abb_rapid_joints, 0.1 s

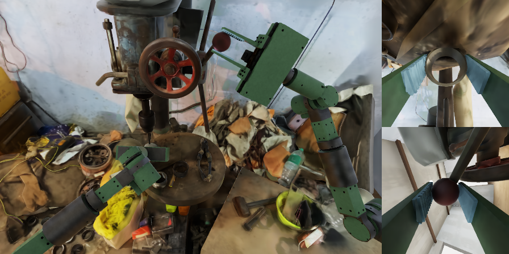R joints 155 -106 -101 -69 90 52 55, 531 121 788, 13 91 38, -21 40 -89, 37. L joints -126 -63 140 -110 -13 80 131, 653 306 352, 70 -8 -71, 11 99 -1, 54. Camera 110 236 918, 77 -11 -63, -10 -99 4
T_ROB_R: MoveAbsJ [154.5,-106.2,-101.3,-68.9,90.5,52.5,55.0], vmax, fine, tool0;
T_ROB_R: g_MoveTo 37.2;
T_ROB_L: MoveAbsJ [-126.2,-63.3,140.4,-110.2,-12.8,80.1,131.1], vmax, fine, tool0;
T_ROB_L: g_MoveTo 54.3;

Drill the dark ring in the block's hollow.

T_ROB_R: MoveAbsJ [151.3,-106.0,-102.1,-69.1,94.9,55.5,41.0], vmax, fine, tool0;
T_ROB_R: g_MoveTo 25.5;
T_ROB_L: g_MoveTo 14.1;
